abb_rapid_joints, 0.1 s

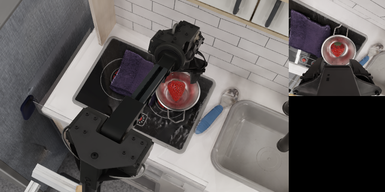R joints -1 18 4 0 68 -29, 356 2 98, -1 0 -100, 45 -89 0, 55. Camera 3 -106 849, 34 18 -92, 47 -88 0
MoveAbsJ [-0.8,18.2,3.8,-0.3,68.3,-29.0], vmax, fine, tool0;
g_MoveTo 54.5;

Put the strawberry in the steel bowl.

Stop;
